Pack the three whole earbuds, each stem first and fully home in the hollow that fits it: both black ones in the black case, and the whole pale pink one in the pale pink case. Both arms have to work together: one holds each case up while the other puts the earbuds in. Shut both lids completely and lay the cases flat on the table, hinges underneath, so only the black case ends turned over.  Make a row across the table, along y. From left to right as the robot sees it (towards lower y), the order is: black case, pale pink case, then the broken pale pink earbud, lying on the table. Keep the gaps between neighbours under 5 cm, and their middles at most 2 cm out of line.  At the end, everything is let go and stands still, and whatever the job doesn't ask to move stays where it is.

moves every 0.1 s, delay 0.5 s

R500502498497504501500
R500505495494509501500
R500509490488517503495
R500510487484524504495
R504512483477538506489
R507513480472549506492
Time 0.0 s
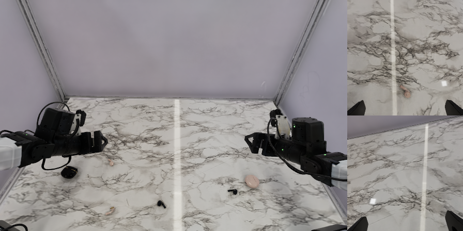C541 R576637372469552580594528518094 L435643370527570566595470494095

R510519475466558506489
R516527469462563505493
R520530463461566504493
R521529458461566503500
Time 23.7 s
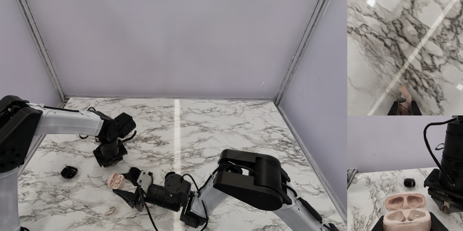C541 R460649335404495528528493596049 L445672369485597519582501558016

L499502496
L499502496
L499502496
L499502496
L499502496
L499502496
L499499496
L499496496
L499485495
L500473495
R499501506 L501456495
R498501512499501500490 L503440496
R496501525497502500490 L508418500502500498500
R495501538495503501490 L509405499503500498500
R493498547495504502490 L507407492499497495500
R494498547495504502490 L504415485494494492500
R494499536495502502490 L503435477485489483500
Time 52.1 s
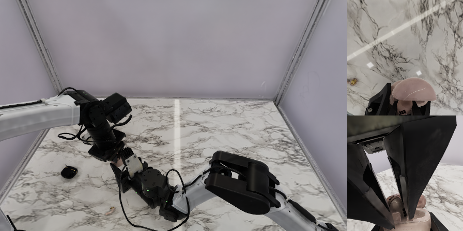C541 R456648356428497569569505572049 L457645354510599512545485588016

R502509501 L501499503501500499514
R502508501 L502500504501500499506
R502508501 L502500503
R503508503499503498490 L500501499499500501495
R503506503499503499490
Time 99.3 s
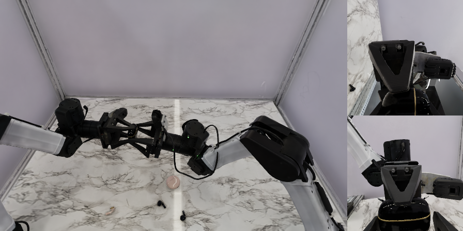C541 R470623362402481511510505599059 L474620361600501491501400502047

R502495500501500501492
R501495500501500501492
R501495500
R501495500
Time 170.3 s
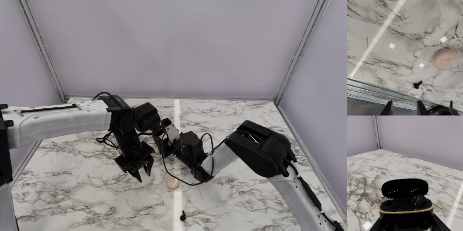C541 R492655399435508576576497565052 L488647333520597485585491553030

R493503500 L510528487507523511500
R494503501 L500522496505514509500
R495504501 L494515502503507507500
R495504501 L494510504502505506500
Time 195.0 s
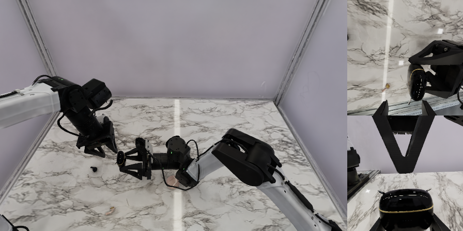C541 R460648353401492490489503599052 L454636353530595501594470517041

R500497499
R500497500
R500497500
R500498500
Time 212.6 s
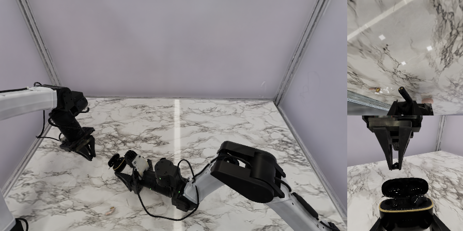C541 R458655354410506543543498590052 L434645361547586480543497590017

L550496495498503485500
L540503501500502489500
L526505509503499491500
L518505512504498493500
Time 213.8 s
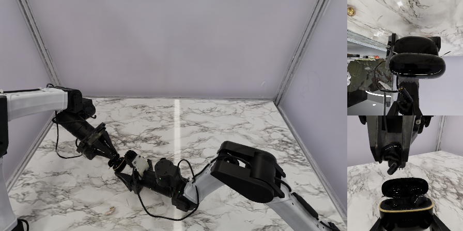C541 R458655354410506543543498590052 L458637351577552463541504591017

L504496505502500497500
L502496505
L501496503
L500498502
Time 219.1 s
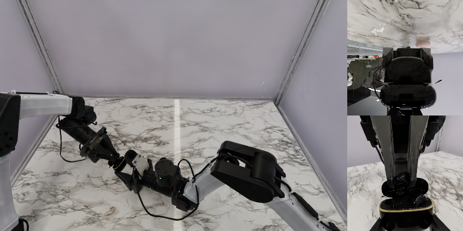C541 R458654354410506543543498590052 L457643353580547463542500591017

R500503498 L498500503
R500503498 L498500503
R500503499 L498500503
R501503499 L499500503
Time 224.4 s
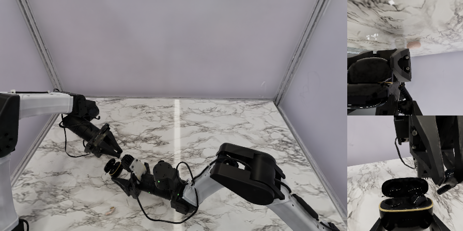C541 R457655351408507539539498592052 L460643358581549467541494591017

R498499497
R498499497
R498499497
R498499497
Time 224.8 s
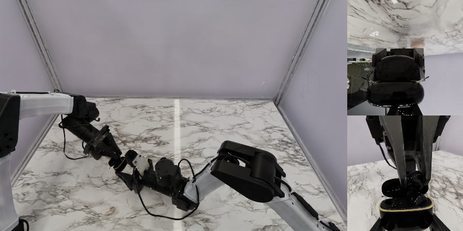C541 R458655354410506543543497590052 L459643356580549465541498591017

R499499498
hold
L499499501
hold
L498500501
L497500502
L495500502
L494501503
L493501503
L493501503
L494501504
L493502504
L494502505
L494502505
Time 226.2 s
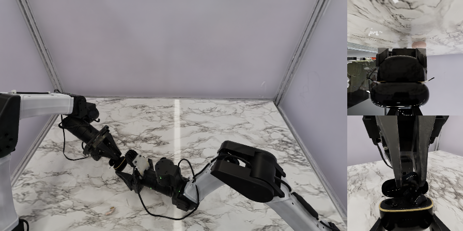C541 R458655354410506544543497590052 L459643355580549465541499591017

L495502505
L495502505
L495502505
L497502504
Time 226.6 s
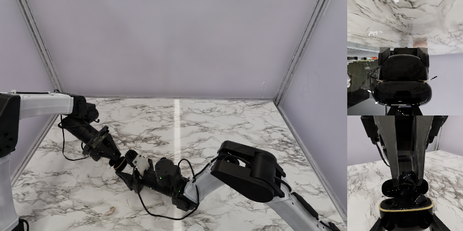C541 R458655354410507544543497590052 L459643355580548464541499591017

L498503504
R500498500 L499503504
R500498500 L499503504
R500497500 L499502504
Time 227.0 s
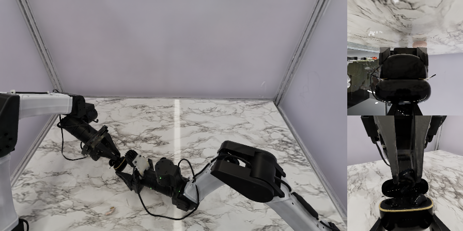C541 R458655354410507544543497590052 L458643355580548465541498591017

R500497500 L499501504
R500497500 L499501503
R499497500 L499501503
R499497500 L499501503
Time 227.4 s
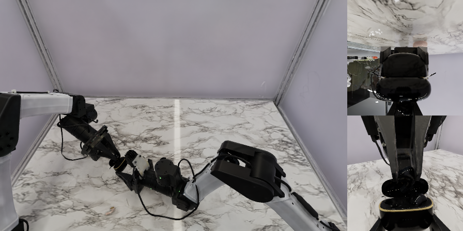C541 R458656354410508544543497590052 L458643355580548464542499591017

R499497500 L499501503
R499497499 L499501502
R499497500 L499501502
R499497500 L499502502
R500497500 L499502501
R499497499
R499498499
R499497500
R500497500
R500497500
R500498500
R500498500
R499498500
R499498499
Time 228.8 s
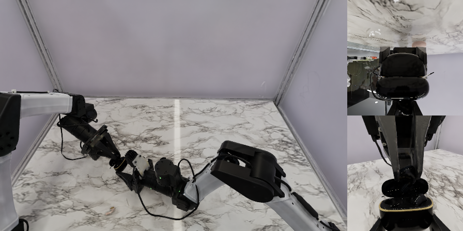C541 R458656355410508544544497590052 L458643356580548465541499591017

R499498499 L500500498499500502500
R500498500 L500500498500500503500
R500498500 L500500498501500504500
R500498500 L501500498502500506500
R500498500 L502500497503500507500
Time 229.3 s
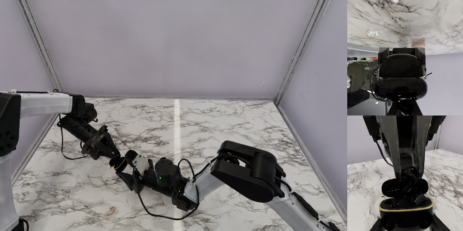C541 R458656355410508544544497590052 L458643356580548465541498591017

R501498502 L502498495502500508500
R501498502 L503498494502501508500
R501498502 L503499494502501508500
L503499494502500508500
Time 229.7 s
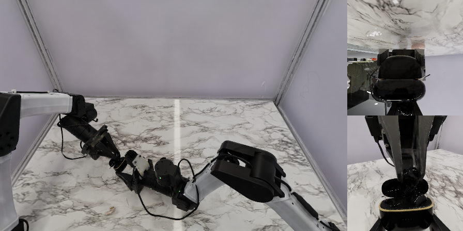C541 R458656354410508542542497591052 L457644357579551466541497591017

L503500494502500509500
L503500494502500509500
L503500493502500509500
L503501493502501509500
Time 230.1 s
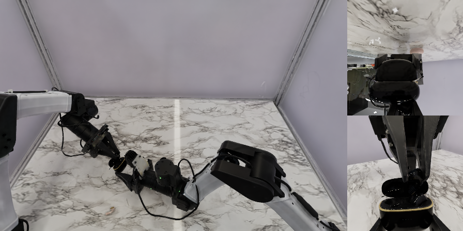C541 R458656354410507542542497591052 L457644357576557468541498591017

L502501493502501509500
L502501493502501509500
L501502493502500509500
L501502493502500509500
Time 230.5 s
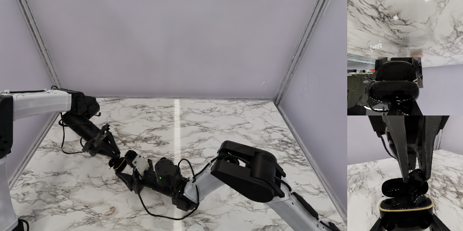C541 R458656354410507543543497590052 L458644357572563470541498591017

L501502493501501508500
L501502493501501506500
L501502492500501505500
L501502493500501504500
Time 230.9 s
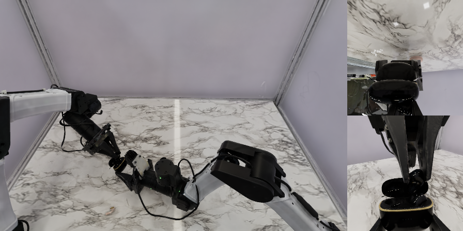C541 R458656354410507543543497590052 L458645358568568472540498591017

L501502492499501504500
L500502492499501503500
L500502493
L501502493
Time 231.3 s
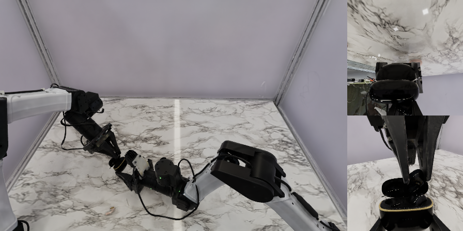C541 R458656354410507543543497590052 L458645358565571473540497592017

L501501494
L501501494497500500500
L501501495497500500500
L501501495
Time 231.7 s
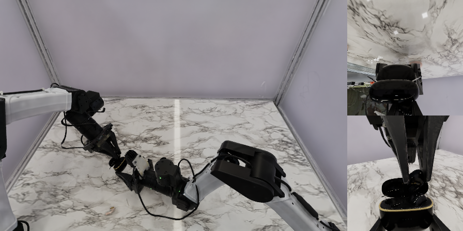C541 R458656354410507543543497590052 L458645358563574475541496591017

L501500495
L501500496
R500498500 L501500496
R500498500 L501500497
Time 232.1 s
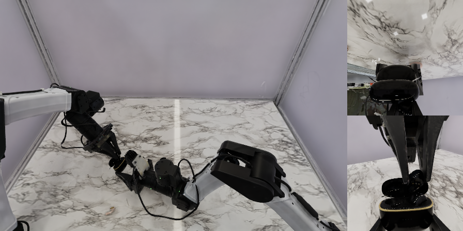C541 R458656354410508543543497590052 L458645357563574475540497591017

R500498500 L500500497
R499497500 L500500497
R500497500 L500500498
R500498500
R500498501
R500498501
R500498501 L501499499
R500498501 L501498499
R500498501 L503496498
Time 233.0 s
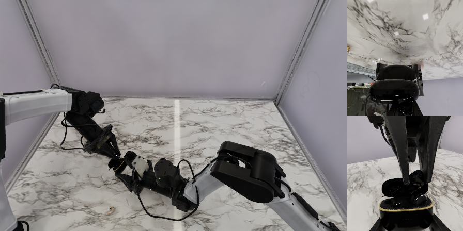C541 R458656353410508542542497591052 L458645357562574474541498591017

R500498501 L504494498
R500498501 L505492497
R500498502 L505490497
R501498502 L506490496
R501499502 L506491495
R501501502 L505494497
R501503502 L504496498
R500505501 L504498501
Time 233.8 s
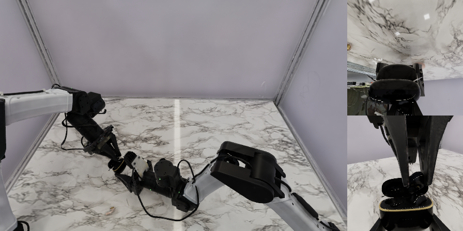C541 R458656353410508542542497591052 L459645355562574473541499591017

R500505501 L503500504503500498500
R500505501 L502499507503500498500
R500505501 L502500508504500498500
R500505501 L501500509504500498500
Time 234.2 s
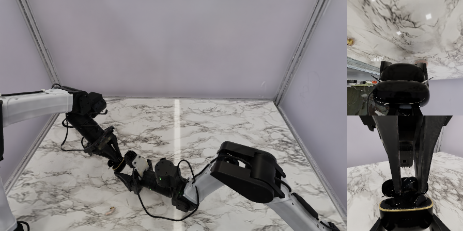C541 R458654353410505542542497591052 L459644353561574471541501591017

R500505501 L500501510504500498500
R500504501 L499501510504500498500
R500504501 L499502510504500498500
R500504501 L499502511504500498500
R500504501 L499502511504500498500
R500503501 L499501511504500497500
R500503500 L499501511504500497500
R500503499 L500501511504500497500
R499503498 L501500510504500497500
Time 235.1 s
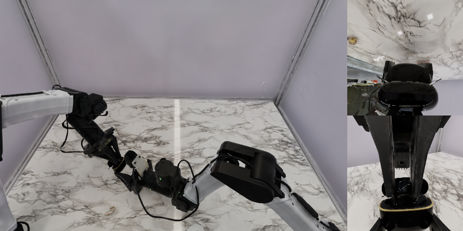C541 R458654353410505543542497591052 L459645352560574470541503591017

R499502499 L501500510504500498500
L501498509503499498500
L501498507503499498500
R499500498 L502498505
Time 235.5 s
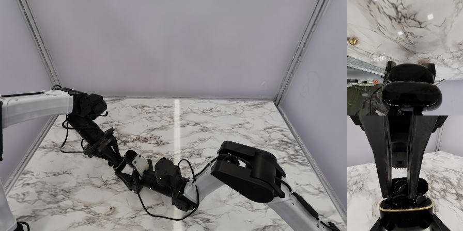C541 R458655354410506543543497590052 L459645352560574470542502591017

R499500497 L502498504
R499501497 L501498503
R499500497 L501498502
R499500496 L500498501
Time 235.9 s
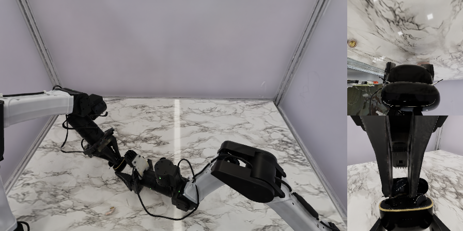C541 R458655354410507543543497590052 L459645353561574471542501591017

R499500497
R499500497
R499500497 L500498500
R499500498
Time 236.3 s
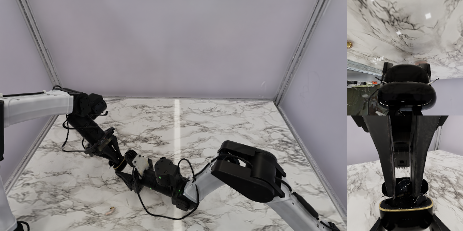C541 R458655354410507544544497590052 L460645354562574472542499591017

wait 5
L501498500
L501497500
L502494499
L504491498
L505487497
L506483496
R500503499 L505481495
R501505500 L505479493
R501508500 L505481491
R501509501499500497490 L504484489
R501509501499500497490 L504489488498502501500
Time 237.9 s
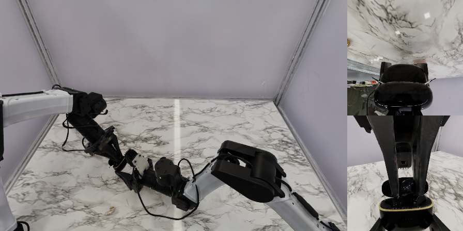C541 R458654354410505544543497590052 L460644355562573474541498591017

R501509501499500497490 L503492489497502501500
R501508500499500497490 L503494490498502501500
R501508499 L503494490
R501507500 L503495491
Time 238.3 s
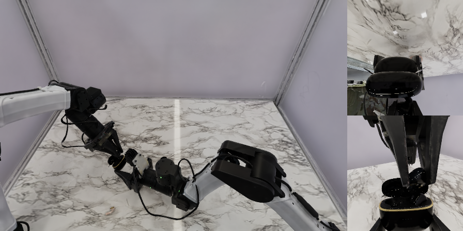C541 R458653354410504543543497590052 L461639356563573476540496592017

R501505500 L503495491
R501504500 L503495492
R500503499 L501495494
R501502500 L500497497
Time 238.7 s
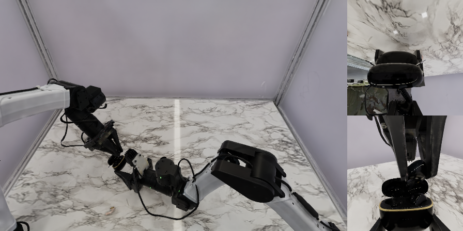C541 R458654354410505543543497590052 L461639355563573475540497592017

hold
R501502500
hold
hold
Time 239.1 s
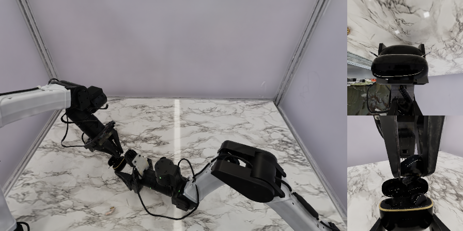C541 R458654354410506543543497590052 L462638353562573473542498591017

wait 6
L501501501499499499500
L502501500499499498500
L505502499497499494500
L508502498496499490500
L511504496494499488500
L512507495493499486500
L512509495494499488500
